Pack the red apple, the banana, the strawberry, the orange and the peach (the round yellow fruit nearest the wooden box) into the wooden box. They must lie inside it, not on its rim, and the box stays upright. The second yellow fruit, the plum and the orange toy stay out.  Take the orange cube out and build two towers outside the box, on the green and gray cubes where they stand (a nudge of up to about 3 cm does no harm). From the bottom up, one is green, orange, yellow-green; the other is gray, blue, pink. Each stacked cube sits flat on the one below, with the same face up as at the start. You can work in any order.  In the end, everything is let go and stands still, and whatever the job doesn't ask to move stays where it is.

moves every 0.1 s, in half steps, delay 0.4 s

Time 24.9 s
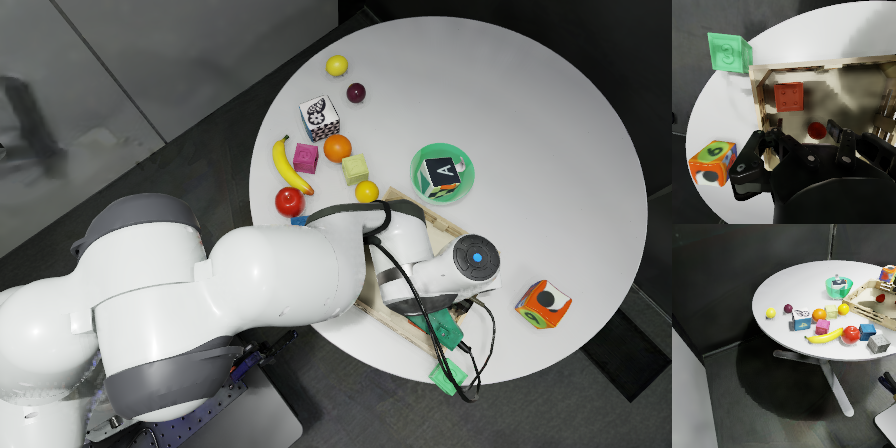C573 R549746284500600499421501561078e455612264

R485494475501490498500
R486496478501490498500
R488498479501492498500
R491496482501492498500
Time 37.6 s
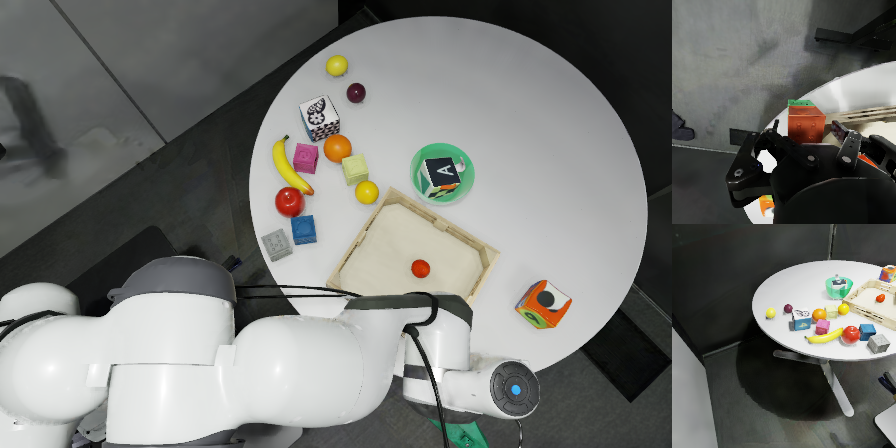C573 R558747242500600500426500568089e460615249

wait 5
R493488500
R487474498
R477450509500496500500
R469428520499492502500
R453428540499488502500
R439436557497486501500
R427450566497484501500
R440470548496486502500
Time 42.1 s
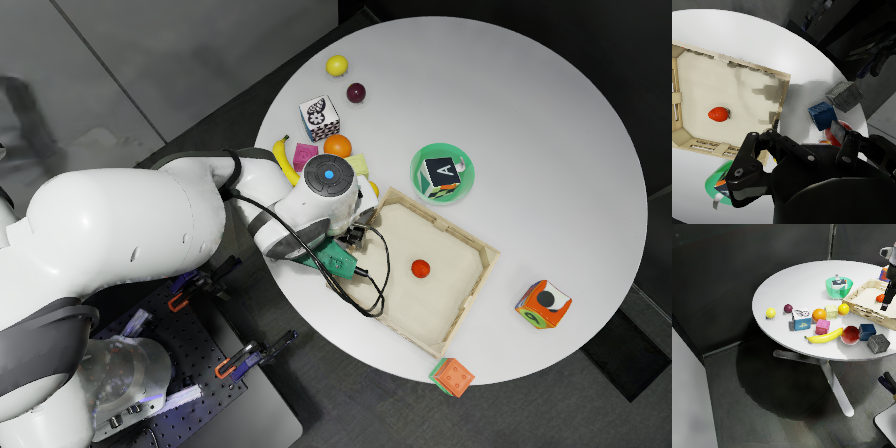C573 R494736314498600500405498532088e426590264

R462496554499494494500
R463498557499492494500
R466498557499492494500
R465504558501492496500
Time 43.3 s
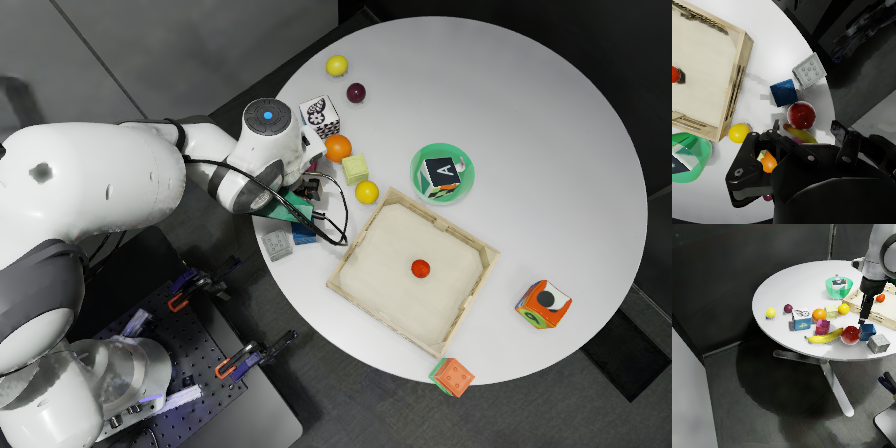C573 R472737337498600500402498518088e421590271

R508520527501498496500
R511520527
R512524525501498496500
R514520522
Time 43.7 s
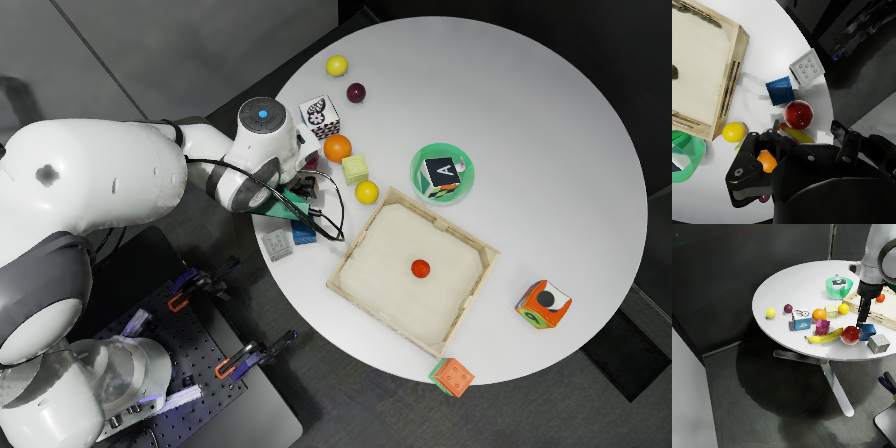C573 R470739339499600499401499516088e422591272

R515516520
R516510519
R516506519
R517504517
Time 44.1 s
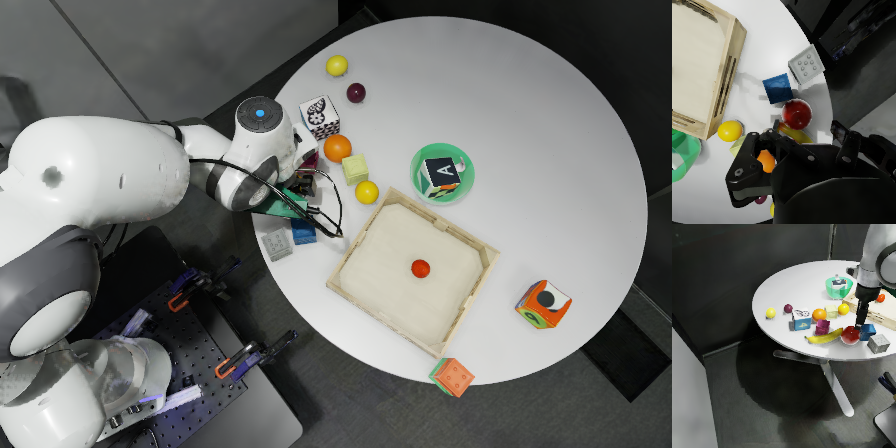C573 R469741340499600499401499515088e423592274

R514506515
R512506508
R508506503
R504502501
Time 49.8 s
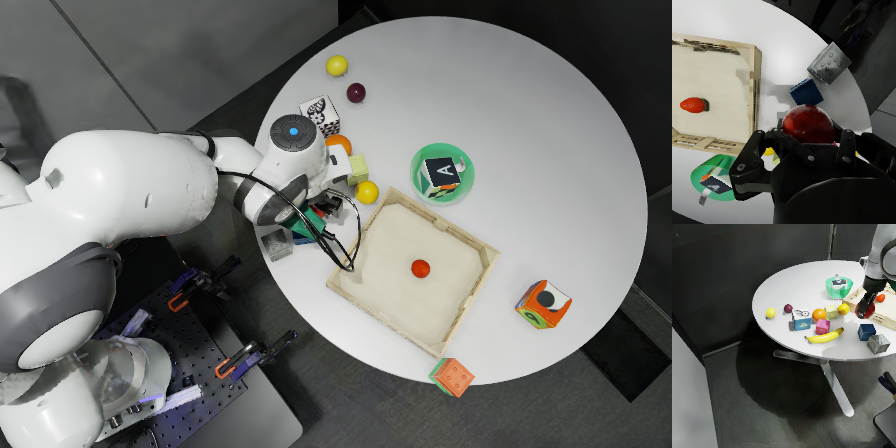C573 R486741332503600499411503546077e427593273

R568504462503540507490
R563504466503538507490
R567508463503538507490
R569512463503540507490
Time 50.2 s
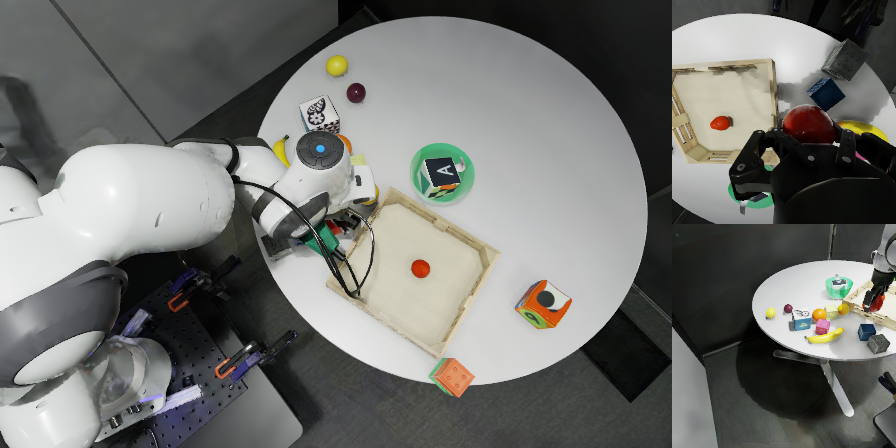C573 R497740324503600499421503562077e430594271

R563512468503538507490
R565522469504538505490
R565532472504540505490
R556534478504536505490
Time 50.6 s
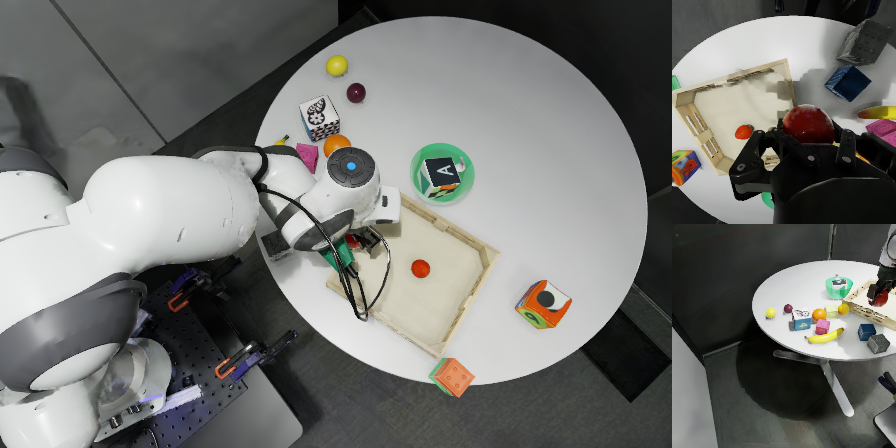C573 R508740317503600499435503576077e434596271

R554548481503534507490
R549558485504532505490
R536550493504524505490
R527552499504520505490
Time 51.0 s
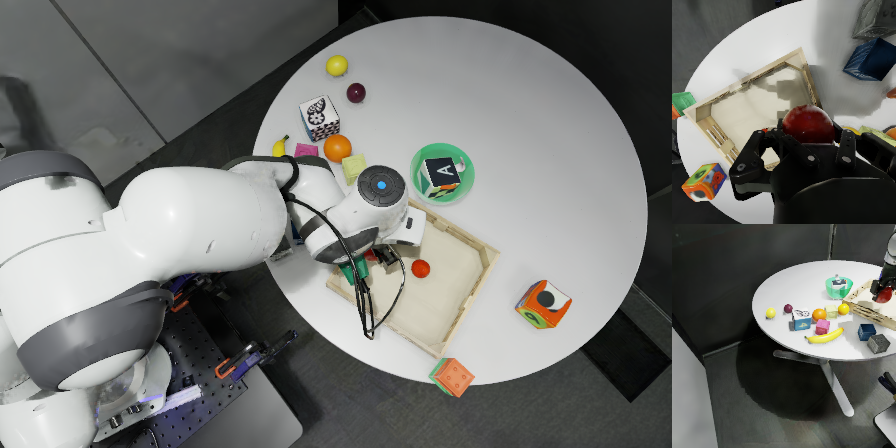C573 R518743311503600498448503585077e439599271

R520550506505518503490
R516544509506514502490
R510540510506512502490
R506534509506510502490
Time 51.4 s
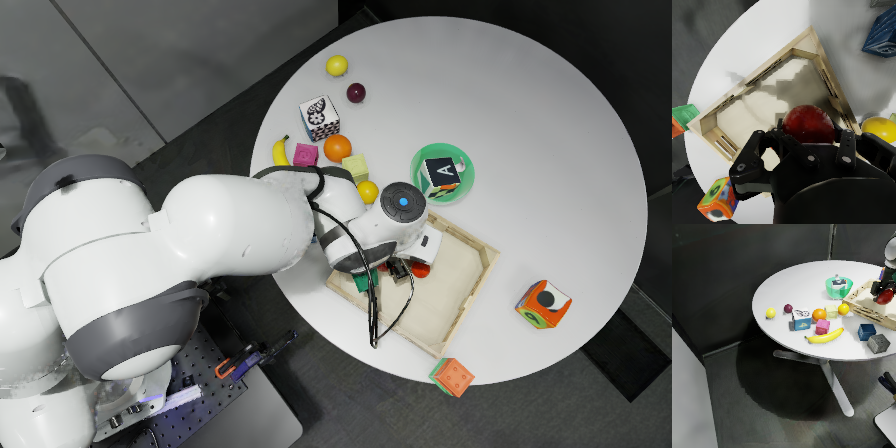C573 R526751306501600497463503593077e446606273

R503528509504508501490
R503520509504506501490
R500518510504506501490
R500516510506504502490
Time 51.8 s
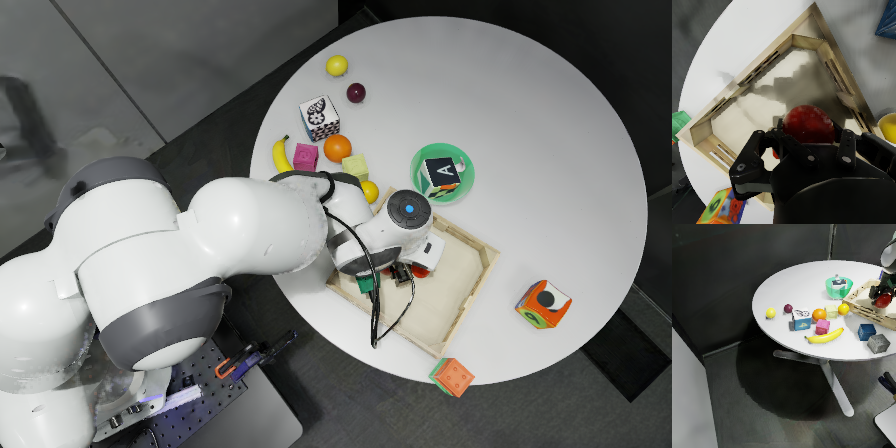C573 R529758306501600497468503595077e450611275

R499514509506504502490
R493510507506502502490
R489504505
R489500505
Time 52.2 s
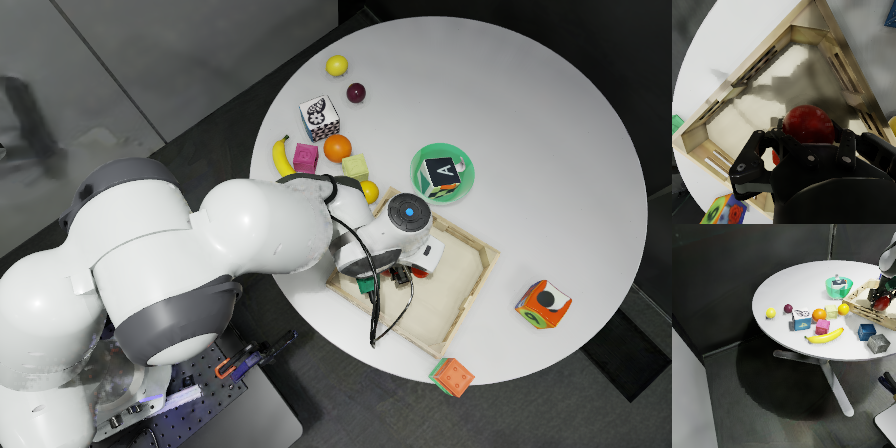C573 R529761306501600497470503595077e452614276

R489498505
R489496505506502502490
R489496505
R489496505
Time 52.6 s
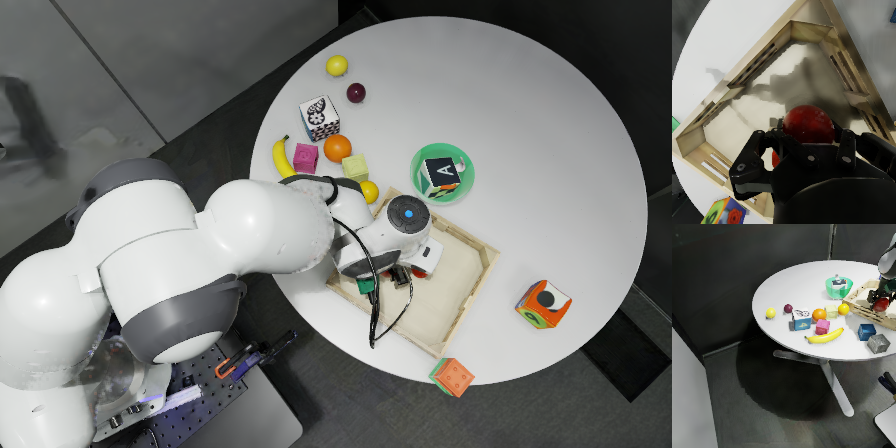C573 R529763306501600497470503595077e453615276

R489496505
R489496505
R489496505
R491496503
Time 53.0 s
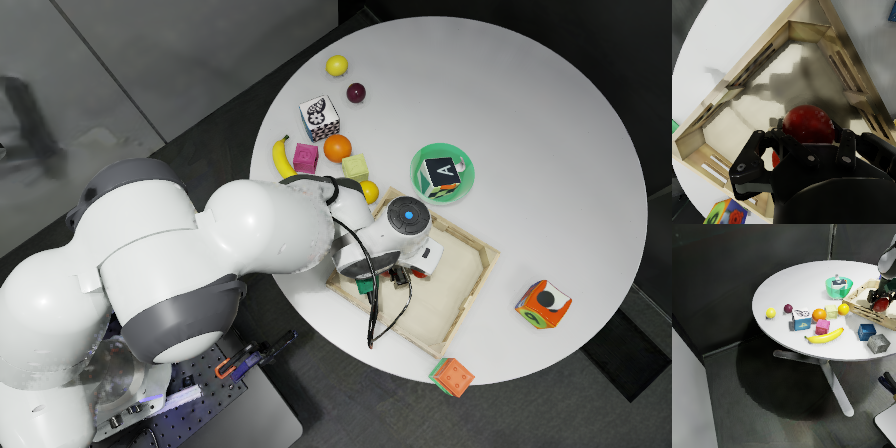C573 R529763306501600498472502596077e453615276

R492496502
R494496501
R498496499
R501496498
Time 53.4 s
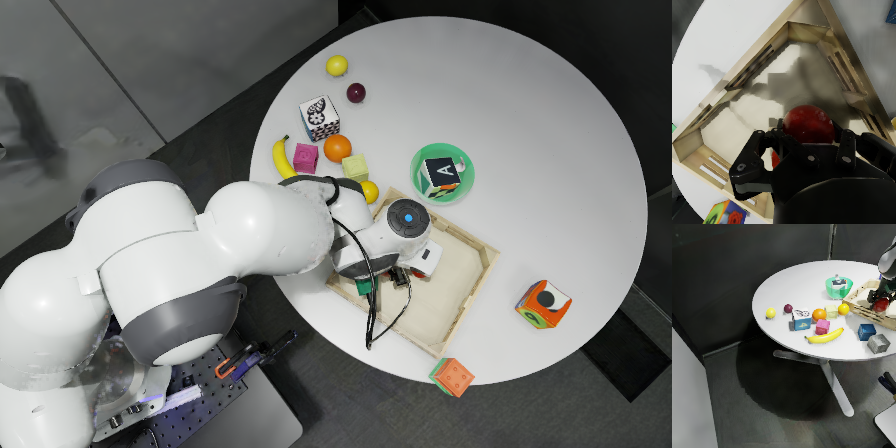C573 R529763306501600500472501596077e453615276

R502496497
R502496497
R502498497
hold
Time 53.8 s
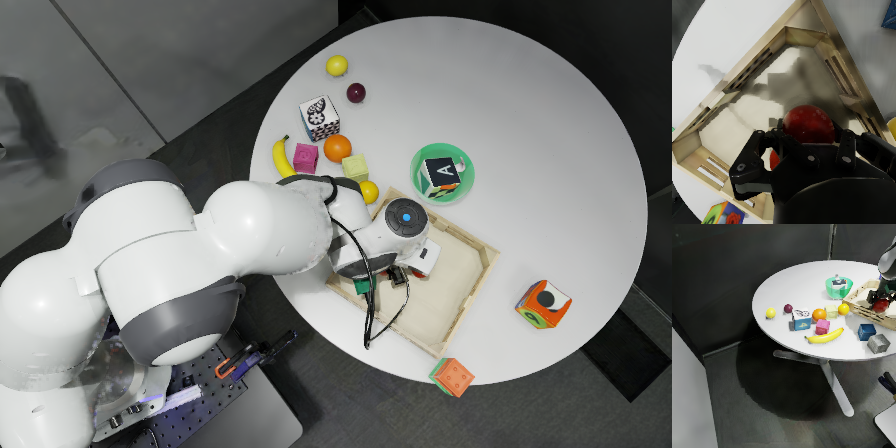C573 R528763307500600500471500596077e452614276

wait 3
R500500500499500502514
R500500500499500502511
R500500500499500502511
R500500500498500499505
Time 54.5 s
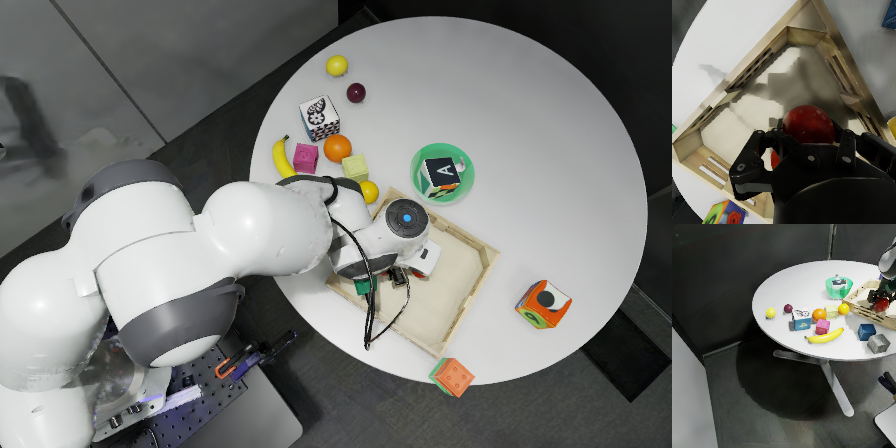C573 R528763307500600500471500596077e452614275

hold
hold
hold
hold
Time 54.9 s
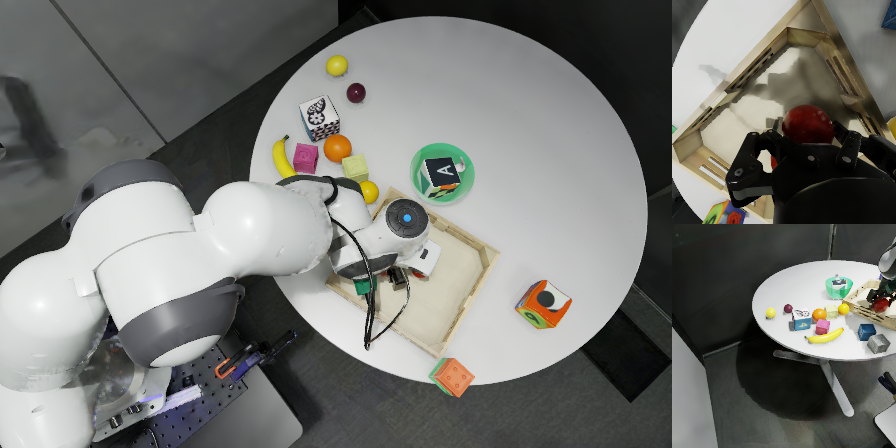C573 R528763306500600500471500596088e452614275

hold
hold
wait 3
R493488495
R484476491
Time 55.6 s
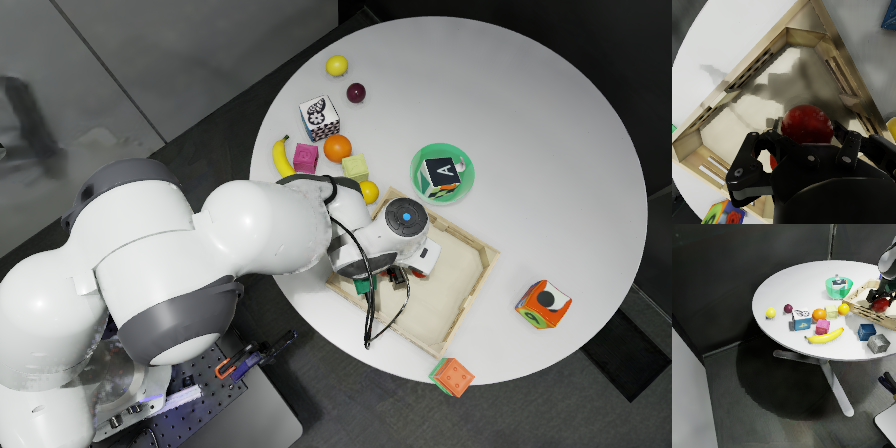C573 R528763307500600500471500596088e452614276

R483444493
R483418496
R462402505499504502490
R438398516499506502490
R415420524499508502492
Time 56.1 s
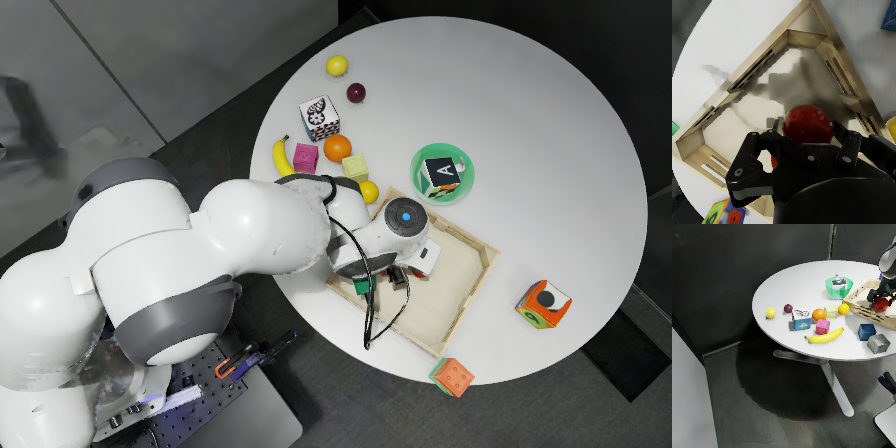C573 R528762306500600499471501596088e452613276

R400444528499508502500
R396464528498506503500
R418478516497506501500
R424484515497506501500
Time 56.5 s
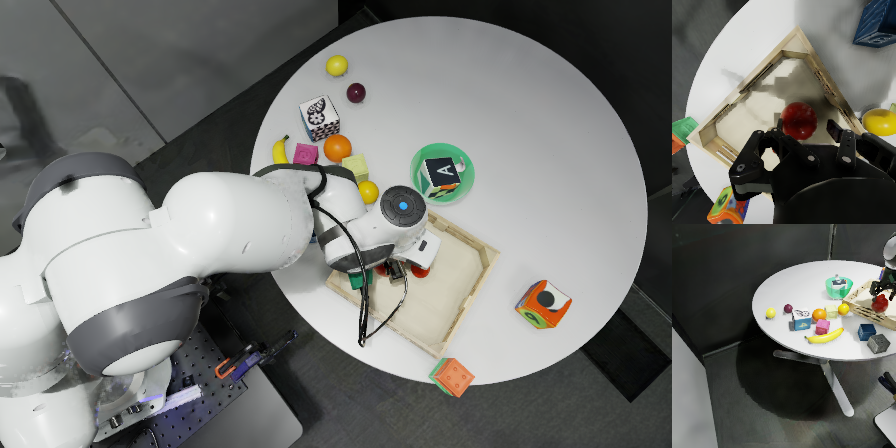C573 R524749308501600500473500596078e444605274

R424488518498506499500
R420490525499506497500
R438490520499506497500
R435492523501506496500
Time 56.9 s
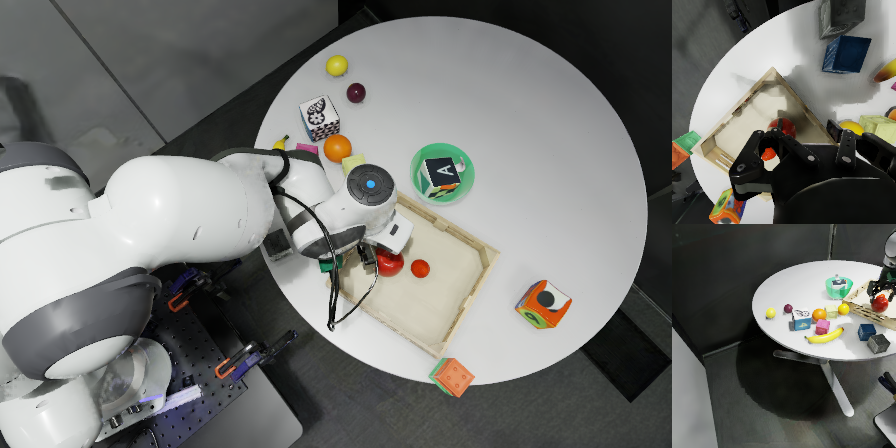C573 R510743314499600500476500597078e435598273

R431492526501506496500
R434494525501506496500
R433498527501506496500
R441502525502506497500
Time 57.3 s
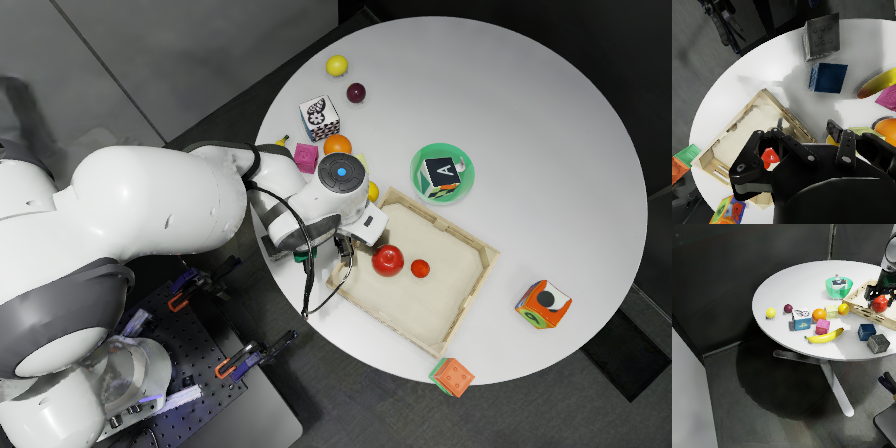C573 R499742318498600499478501598078e430595273

R449502521
R467502516
R475504515
R481506514501504498500
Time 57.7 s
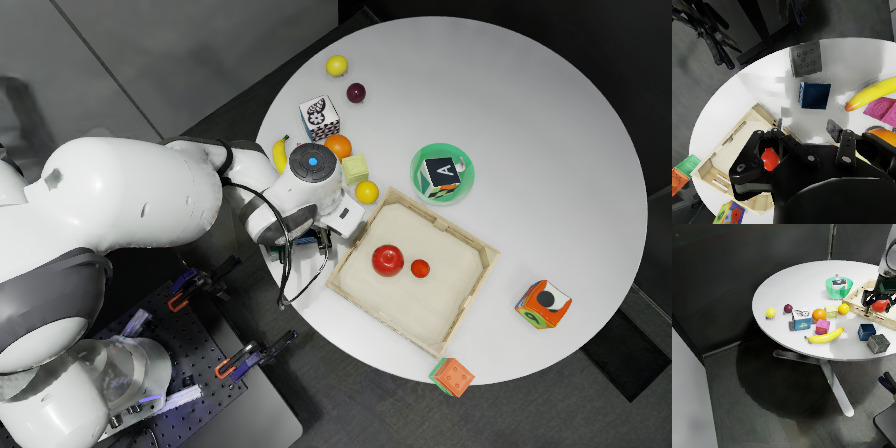C573 R489743321499600499481501598078e425593273

R484508513
R484508513
R488508514
R491512513
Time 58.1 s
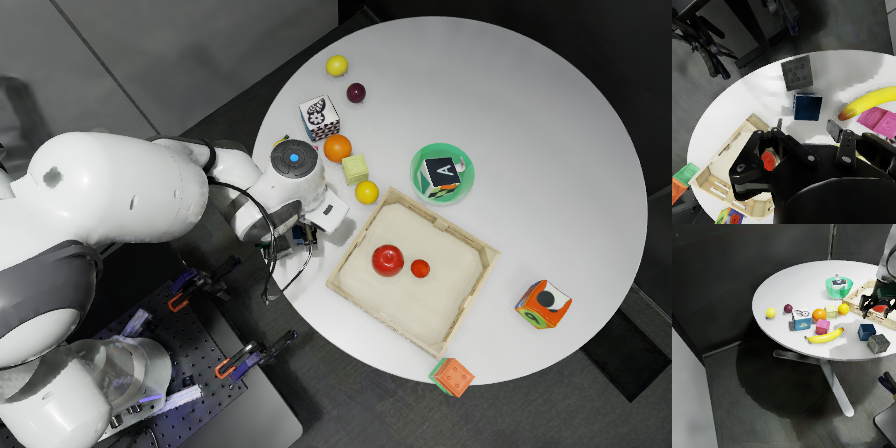C573 R482744323499600499482501598078e423592274

R494516513
R496520512502502497500
R500518510
R502516511
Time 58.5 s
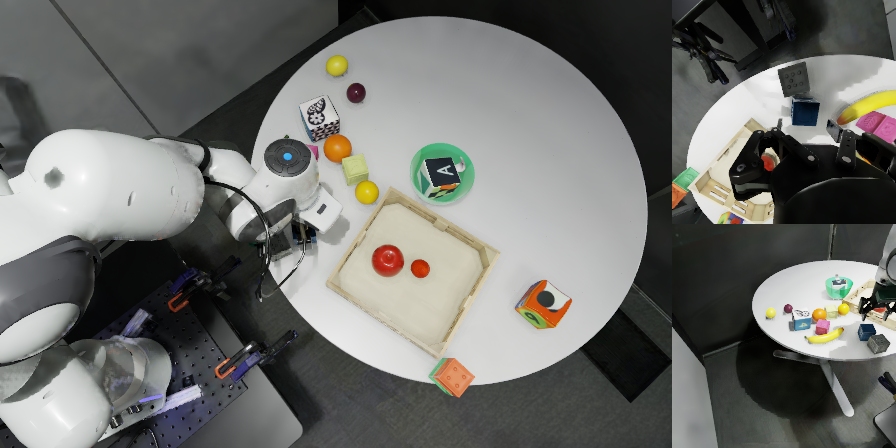C573 R479745324499600499483501599078e423592274

R505514511
R506510512
R506510512
R506508512
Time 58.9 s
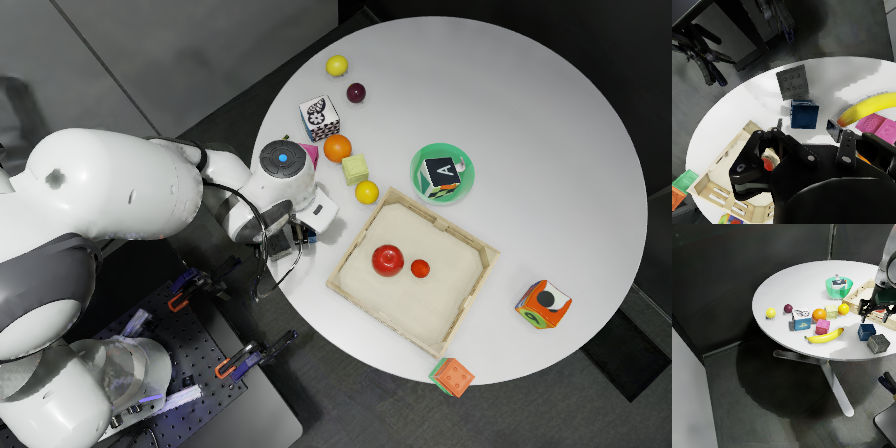C573 R478746324499600499484501599078e423592275

R505508511
R505506506
R507504505
R509502501
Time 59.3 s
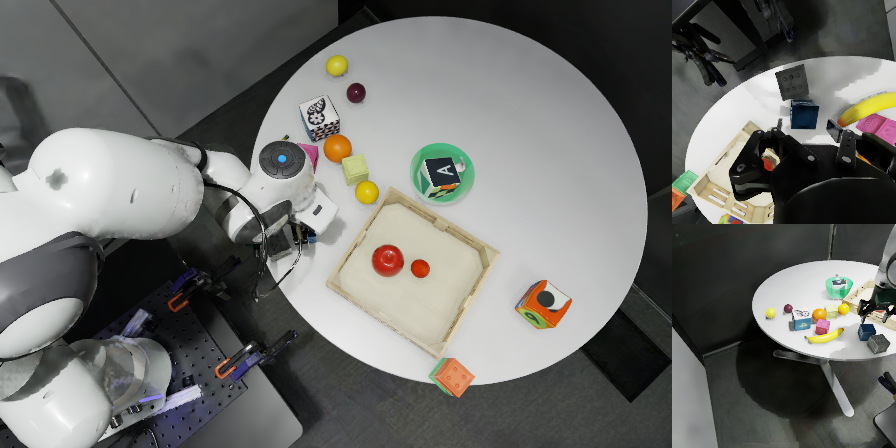C573 R478746325500600499484501599078e423593275

R507500500
R504498501
R500498500
hold
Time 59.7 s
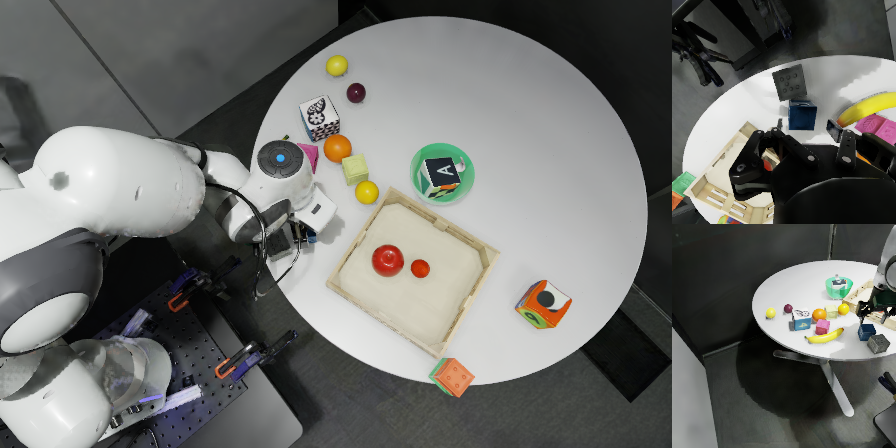C573 R478747326500600500484500599078e424593276

hold
hold
hold
hold
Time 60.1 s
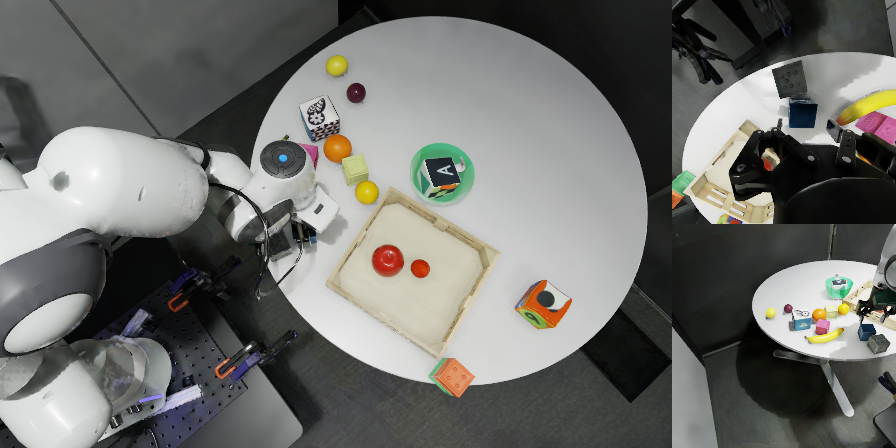C573 R479748326500600500484500599078e425594276

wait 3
R497520501
R497540505
R498560506
R500572510
R505572511
R508568510
R509554511
R510542510
R510522507
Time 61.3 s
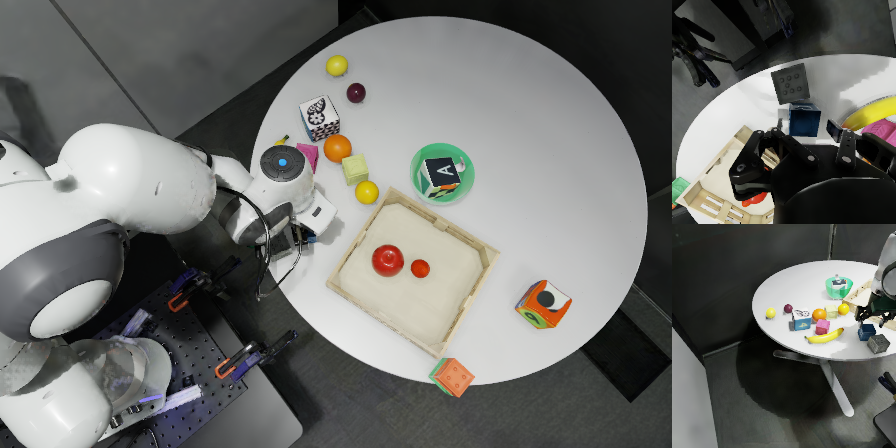C573 R478753326499600499484501599078e427596279

R508506503
R506500502
R505498503
R504498505504502498460
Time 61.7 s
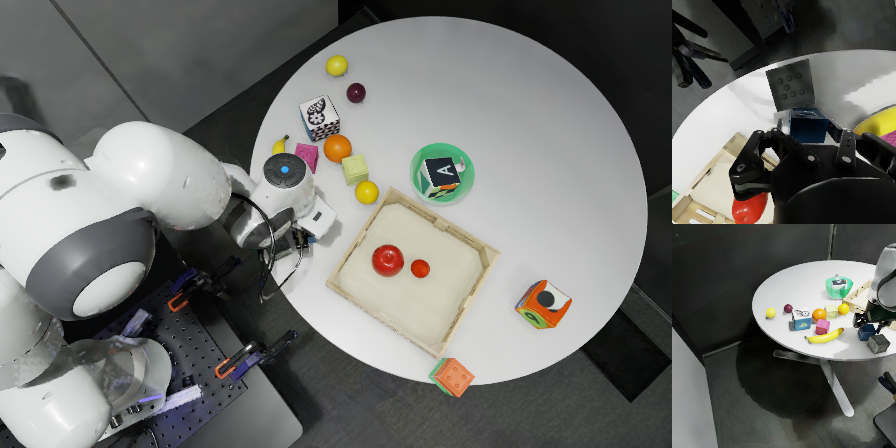C573 R477762326499600498483502599078e431601284

R504498505504502498460
R504498505504502498460
R502498504503502499460
R500500500500502500460
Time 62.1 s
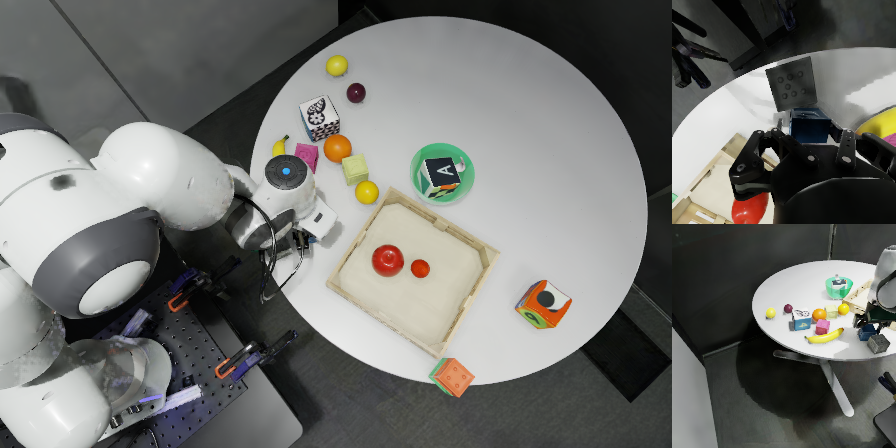C573 R478762325499600498483502599076e432602284

R500500500500500500460
R498500499500500500460
R498500499500498500460
hold
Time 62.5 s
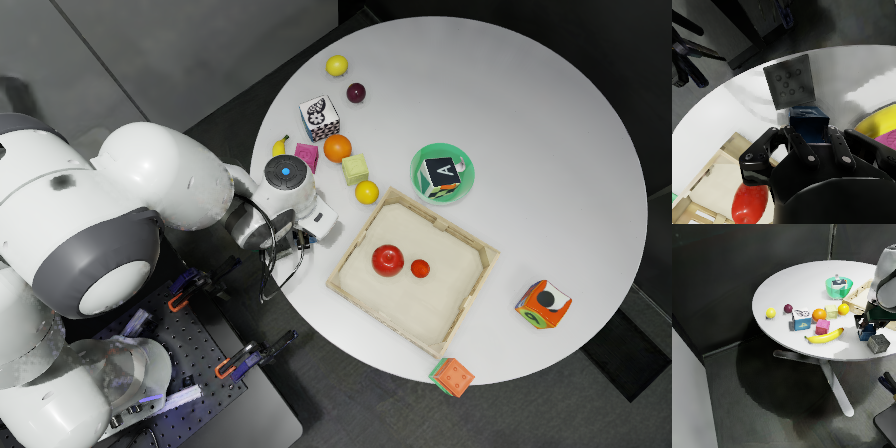C573 R478762326500600499484501599045e432602284

hold
hold
hold
hold
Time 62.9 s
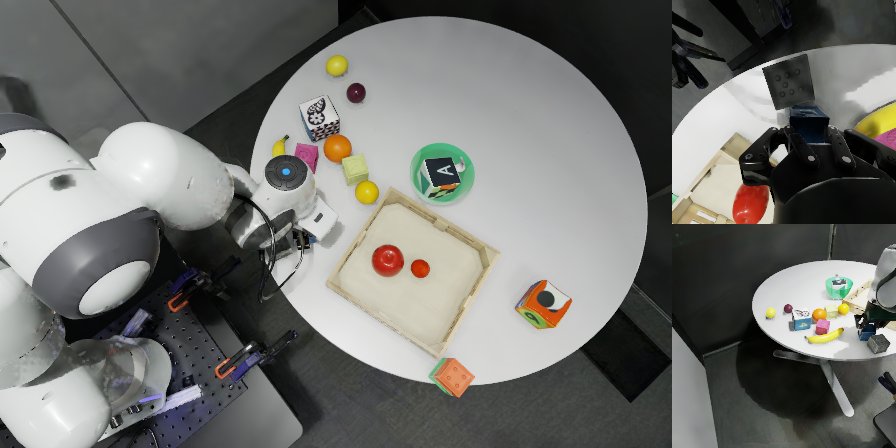C573 R478762326500600499485501599045e432602284

hold
hold
hold
R493486493
R486470488
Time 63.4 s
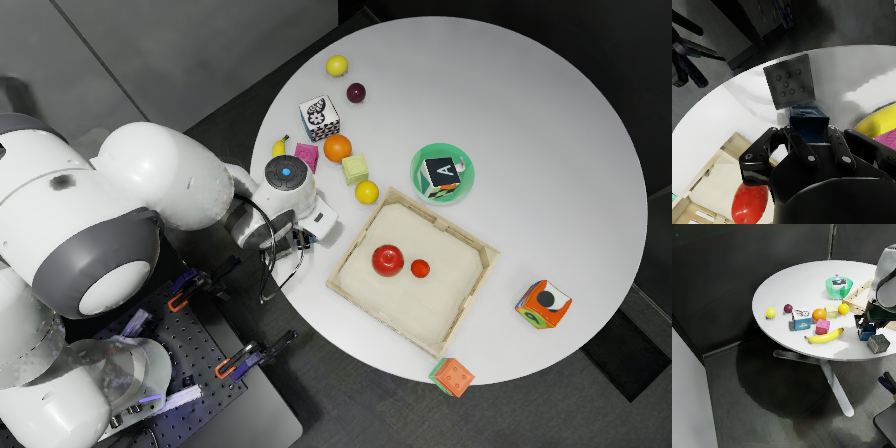C573 R478762326500600499484501599045e432602284

R486440488
R491412492
R492374490500498500490
R490348486499496502490
R479342478497490501490
R470344470498486499490
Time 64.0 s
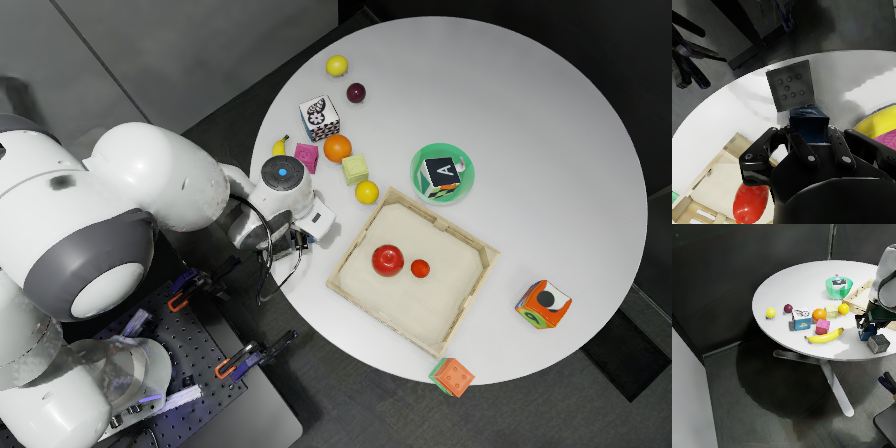C573 R477760326500600500483500599045e430600282

R455386459497480498490
R445426450497474498490
R442472447496472499490
R446502451496474499490
